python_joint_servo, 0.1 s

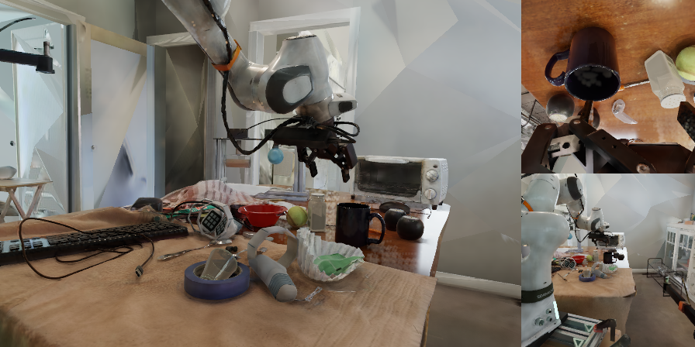R joints 19 47 -16 -80 26 155 -14, 845 89 163, 49 8 -87, -8 100 4, 88. Camera 166 -389 246, 67 73 -9, 74 -68 3
arm.servo_j([0.329, 0.827, -0.285, -1.403, 0.454, 2.712, -0.251])
arm.gripper.move(0.088)

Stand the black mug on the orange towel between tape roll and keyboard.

arm.servo_j([0.330, 0.903, -0.301, -1.328, 0.470, 2.764, -0.284])
